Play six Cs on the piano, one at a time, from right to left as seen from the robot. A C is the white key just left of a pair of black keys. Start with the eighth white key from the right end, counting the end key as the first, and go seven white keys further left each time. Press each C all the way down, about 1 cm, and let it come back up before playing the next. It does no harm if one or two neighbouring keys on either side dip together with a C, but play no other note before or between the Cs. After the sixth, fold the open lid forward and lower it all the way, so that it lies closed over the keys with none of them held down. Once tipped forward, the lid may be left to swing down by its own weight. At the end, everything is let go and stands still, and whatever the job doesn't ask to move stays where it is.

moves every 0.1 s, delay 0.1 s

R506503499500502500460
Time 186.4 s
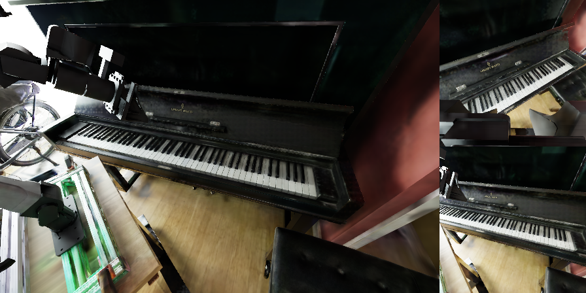C544 R437567360557563552567500426073

R513505497499503501460
R532513494498508502460
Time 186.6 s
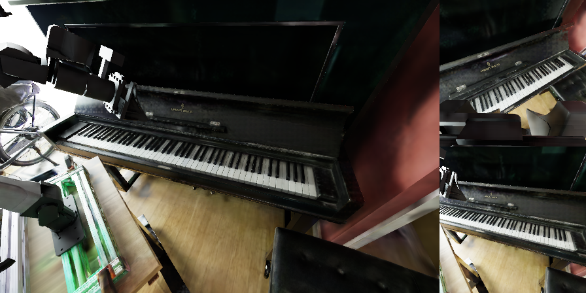C544 R437567360557563552567500426060

R548521490497512504462
R567529488497516504483
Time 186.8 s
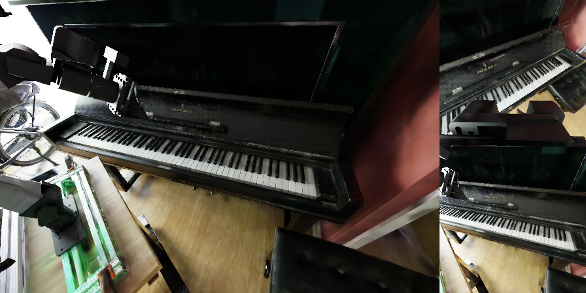C544 R442569358559564549564500423008

R577532486498517504500
R583532486499516502500
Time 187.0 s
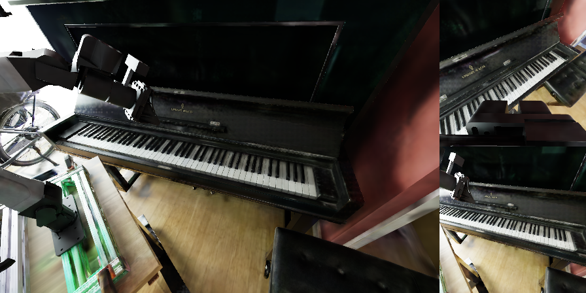C544 R452574355561568541556500417000

R585530486500515500500
R585529487502513498500
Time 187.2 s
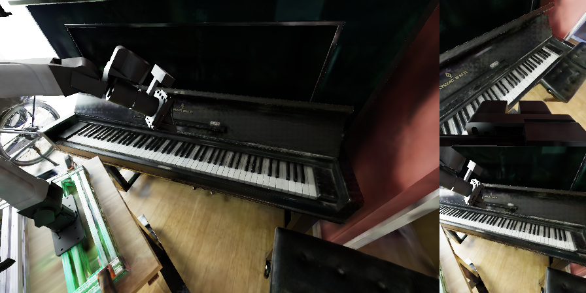C544 R466580352563570534548500412000

R586529487502512497500
R586530486503511495500
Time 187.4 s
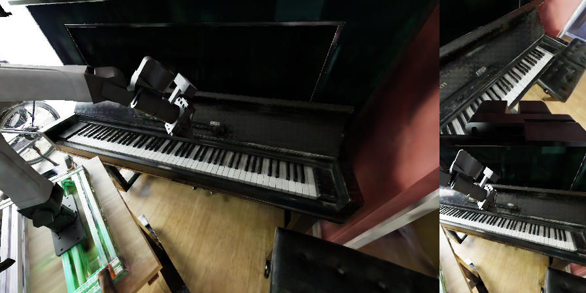C544 R479586349565570529541500409000

R586532486503511494500
R584535486503510493500
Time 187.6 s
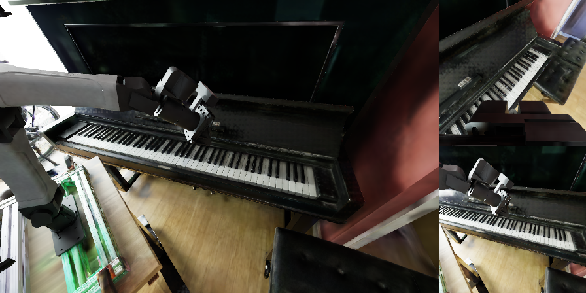C544 R493591346568569525535500406000

R583537486503509493500
R581541485503508494500
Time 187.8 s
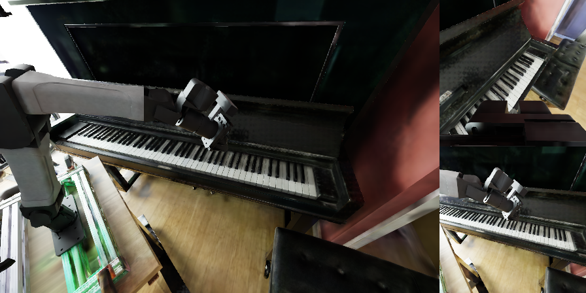C544 R506597344571566523530500405000

R578545484503508495500
R568550486502507496500
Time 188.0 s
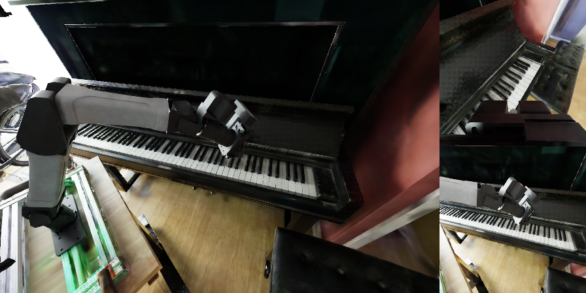C544 R516601342574564521527500404000

R557555487501506498500
R539558491501504501500
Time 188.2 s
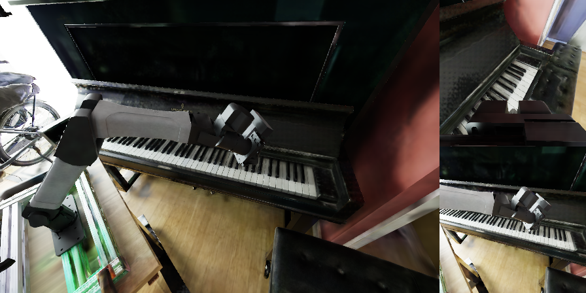C544 R531610339577561518523500403000

R527559493500503502500
R514556494500502504500
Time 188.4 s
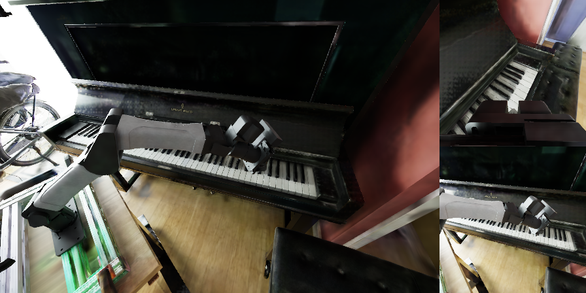C544 R538618338578560517521500402000

R508551495500502505500
R503542496500501505500
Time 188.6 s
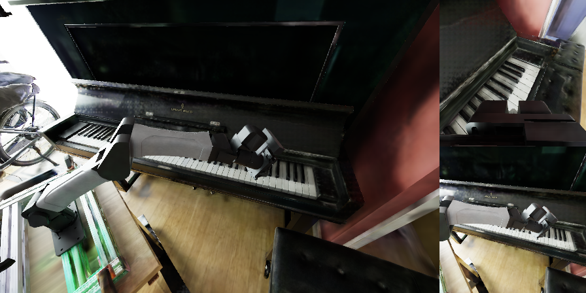C544 R540626338577561517521500402000

R501534495500501504500
R499530495500501504500
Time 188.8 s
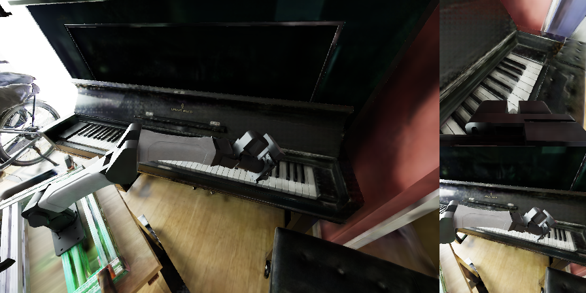C544 R541630338576562517521500402000

R499528494500501504500
R498529494499502504500
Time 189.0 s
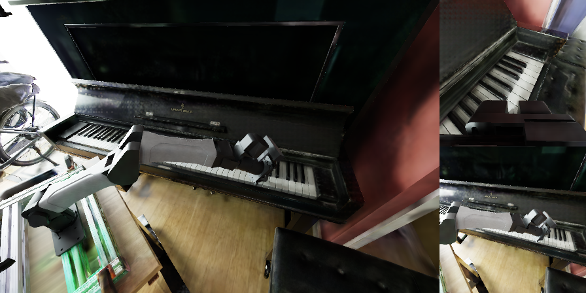C544 R541632338576563516521500402000

R495531494499502505500
R493534493499501506500
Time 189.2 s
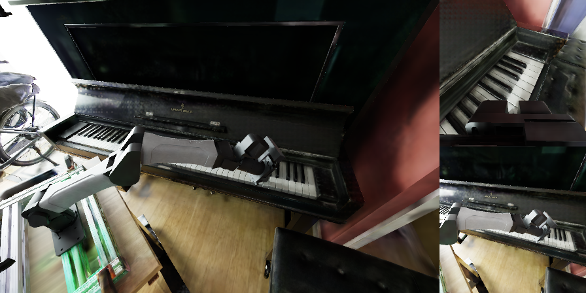C544 R542633338576563516521500402000

R492536494499501507500
R491538494499501507500
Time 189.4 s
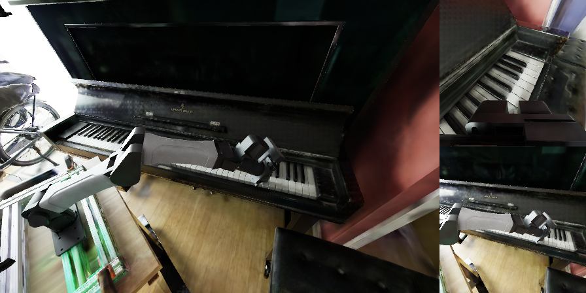C544 R542634338576563516521500402000

R490540494499501508500
R488543493499501508500
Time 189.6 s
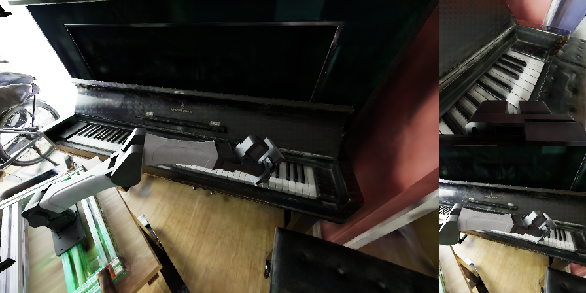C544 R542634338576563516521500402000

R487547493498501509500
R491524494499501506500
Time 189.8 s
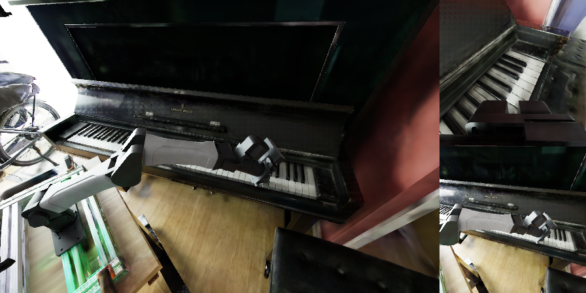C544 R542634338576563516521500402000

R495500494500501502500
R494479495501501500500
R493459495501501498500
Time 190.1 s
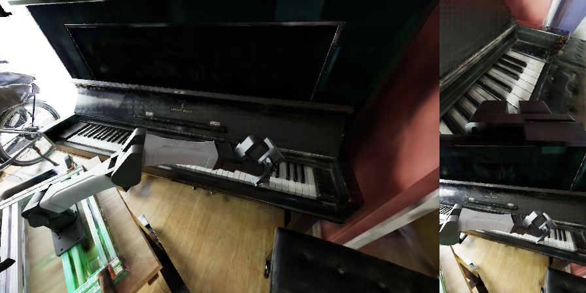C544 R542634338576563516521500402000

R481449500501500499500
R472445505500499500500
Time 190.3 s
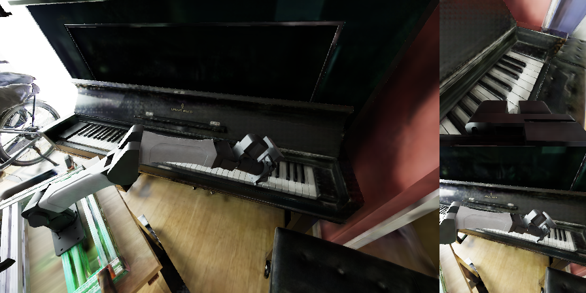C544 R541630338576562516521500402000

R450464514499496506500
R434486521498494511500
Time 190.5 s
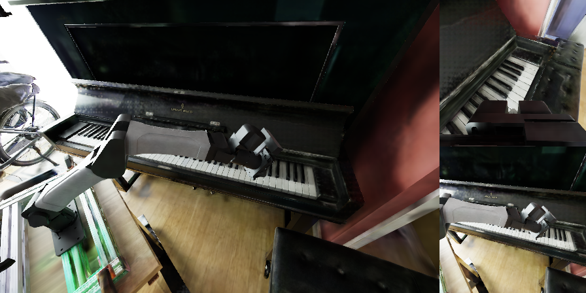C544 R538623337577562516521500402000

R420513530496491516500
R417530534495490518500
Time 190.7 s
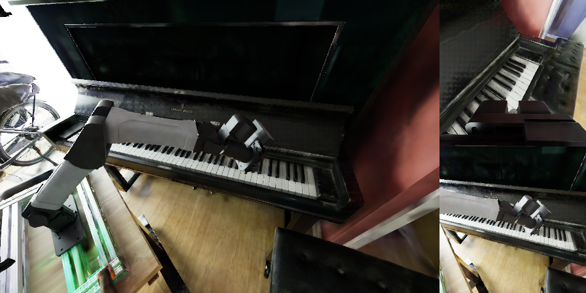C544 R527616340574565518524500403000

R429537527495491517500
R441536518495493515500
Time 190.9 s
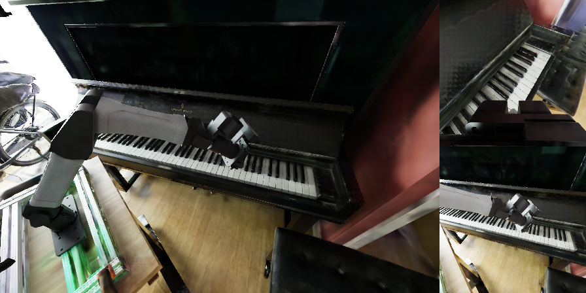C544 R515621347567572521530500405000

R462531507496497511500
R476525499497499508500
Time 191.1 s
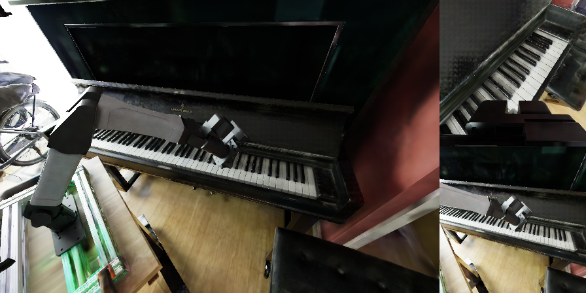C544 R506627351560577522535500406000

R488520496498500506500
R491522497498501506500
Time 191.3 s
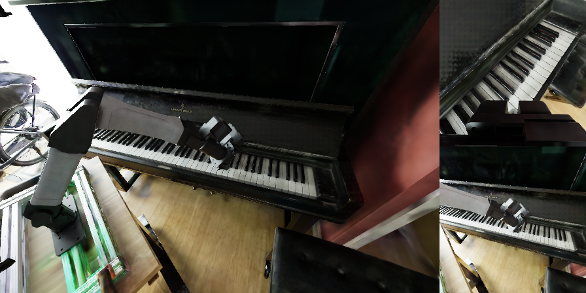C544 R504630352558578522535500406000

R491525497498501506500
R491529497498501507500
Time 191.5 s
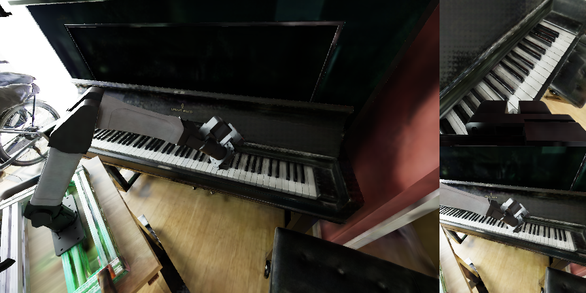C544 R504630352558579522535500406000

R491531497498500507500
R492530497498500507500
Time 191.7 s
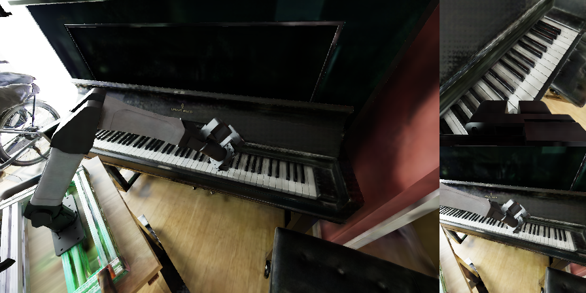C544 R503632351557580521535500406000

R493527498498501506500
R493527497498501506500
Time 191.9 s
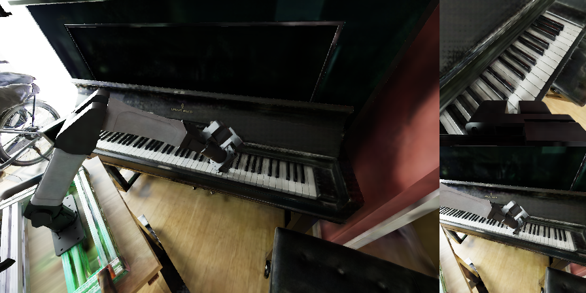C544 R503634351556580521535500406000

R492528497498501506500
R491532497498500507500
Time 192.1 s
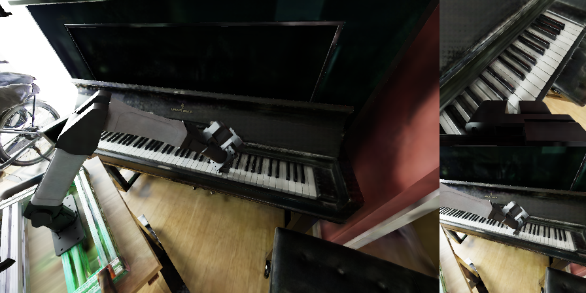C544 R503635351556580521535500406000

R490536497498500508500
R490540496497501508500
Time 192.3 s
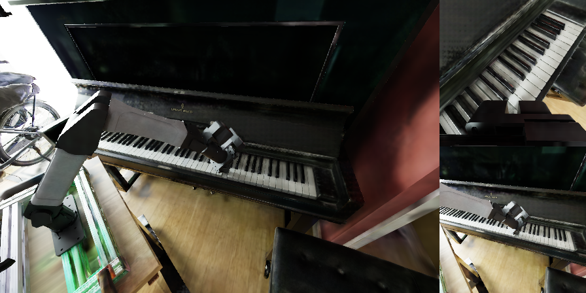C544 R503635351555581521535500406000

R492513497499501503500
R493485497501501498500
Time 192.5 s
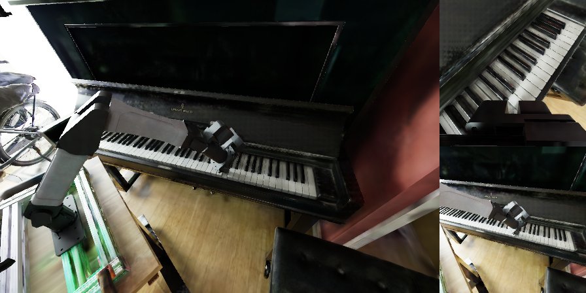C544 R503635351555581521535500406000

R486467500502499496500
R479450502503498494500
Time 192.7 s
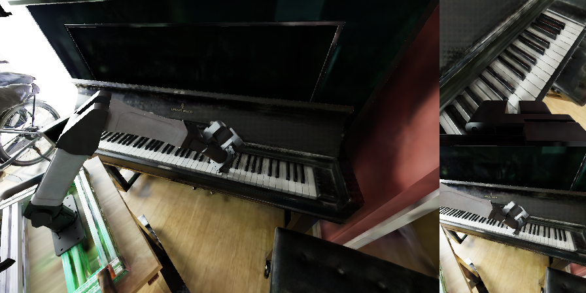C544 R503634351555581521535500406000

R457454511502495497500
R437469519500491500500
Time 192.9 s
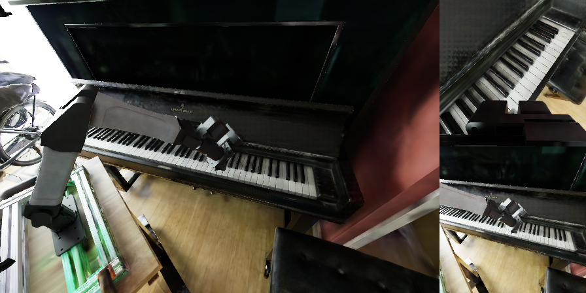C544 R500626350558579522536500407000

R416496527498487506500
R406516530495484510500
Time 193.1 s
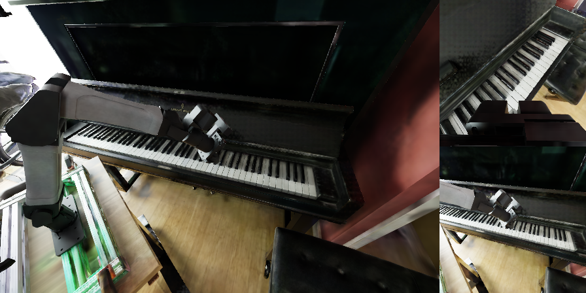C544 R491618354559577525540500408000

R418529522494486512500
R434531515494489511500
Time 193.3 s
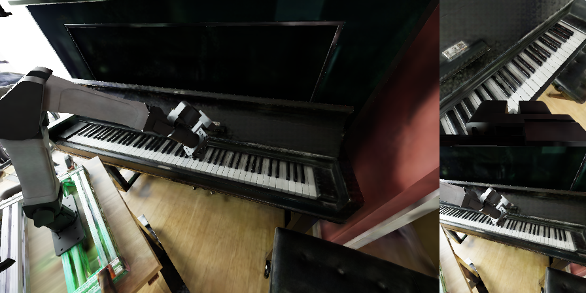C544 R476621360552581529549500413000

R460526506495494508500
R477521499496497506500
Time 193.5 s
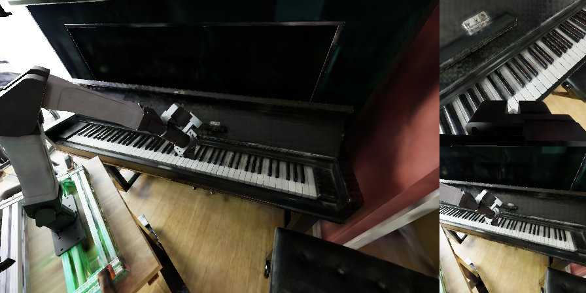C544 R466626364545584530555500417000

R489513496498500504500
R491511495498500504500
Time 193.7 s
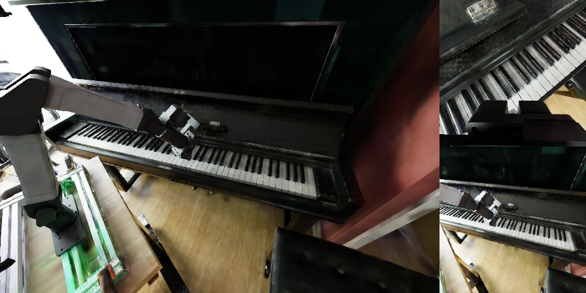C544 R464627365544585530557500418000

R491511495498500504500
R491511495498500504500
R491511495498500504500
R491511495498500504500
R491511495498500504500
R492510496498500503500
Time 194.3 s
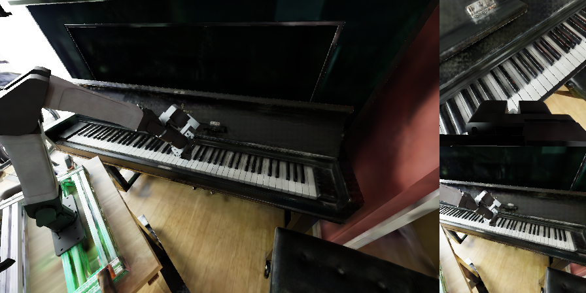C544 R464627365544585529557500418000

R494508497
R496506498
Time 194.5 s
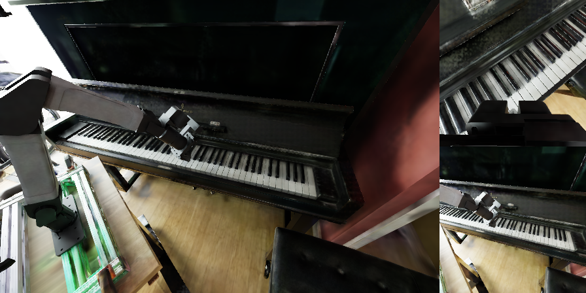C544 R463629364543586529557500418000

R498503498
hold
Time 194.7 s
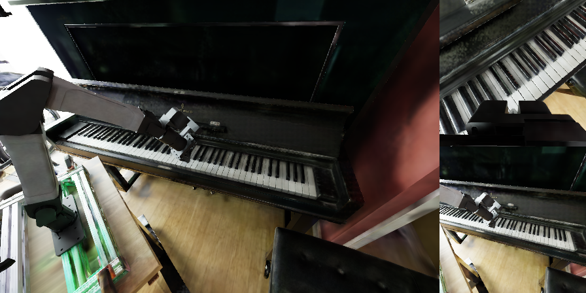C544 R462629364542586528557500418000

hold
hold
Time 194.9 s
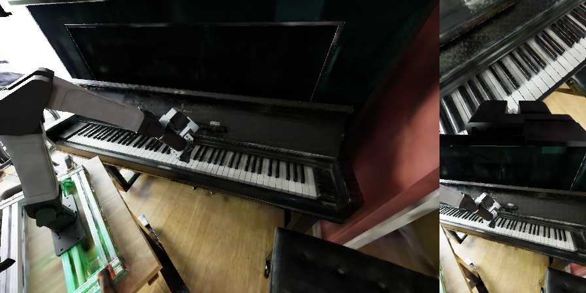C544 R462630364542587528557500418000

R501505501500500501500
R503511502499500502500
R503516502498500503500
R504516503498500503500
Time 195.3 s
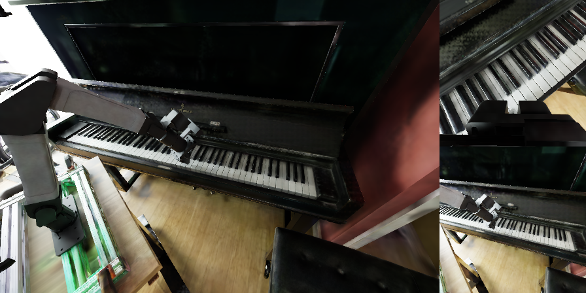C544 R461632363540588527557500418000

R506511505
R505511505499500502500
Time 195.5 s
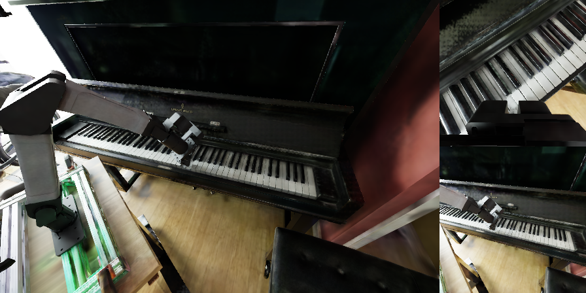C544 R461634363538589526556500417000

R505515505
R505520504499500502500
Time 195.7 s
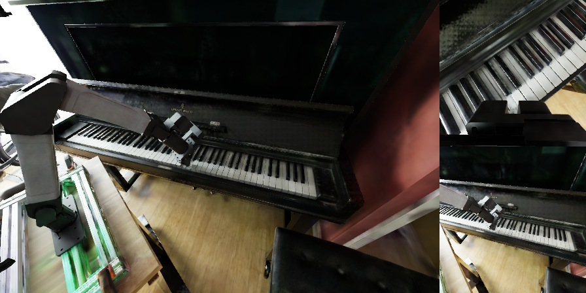C544 R461635363537589525556500417000

R504524503499500502500
R504529503499500503500
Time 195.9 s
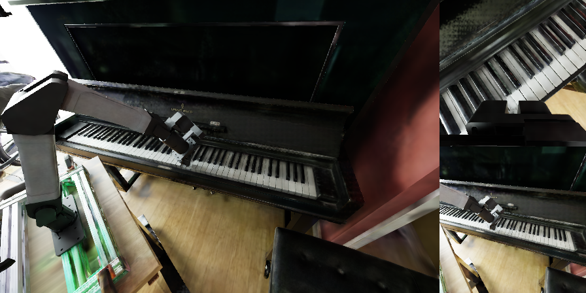C544 R461635363536590524556499417000

R504506504502500498500
R505483505506500493500
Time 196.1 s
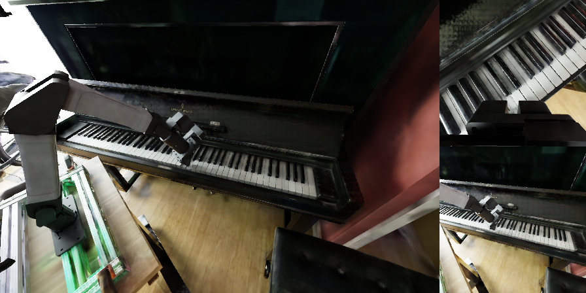C544 R461635363535591524556499417000

R498468507508498490500
R491453510509497488500
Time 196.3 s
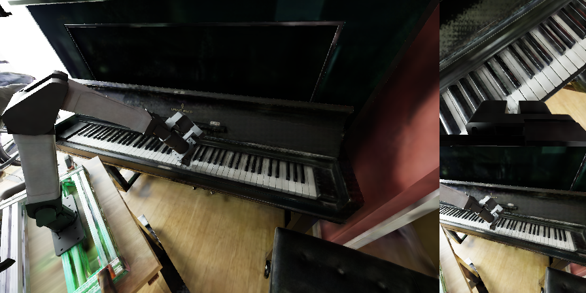C544 R461634363537589525556500417000

R465455517507491492500
R443466526505485495500
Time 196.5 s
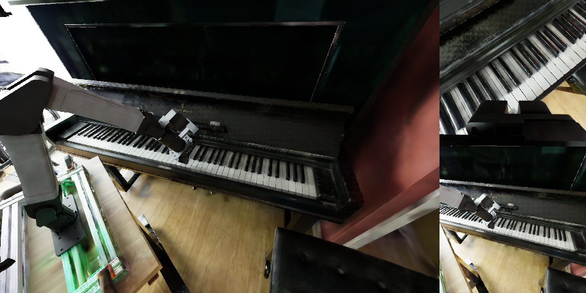C544 R459629363541587528557500418000

R425486532501479499500
R418501532499476502500
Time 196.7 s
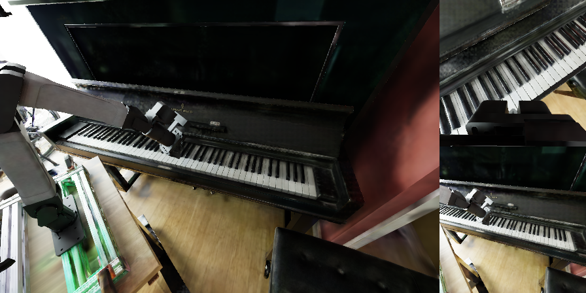C544 R449624368540586533565500424000

R432511526497479503500
R446514521496483503500
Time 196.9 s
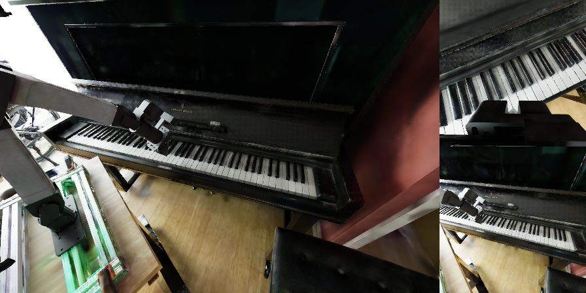C544 R434627373532588536575500434000

R471512515497490502500
R488514509497495501500
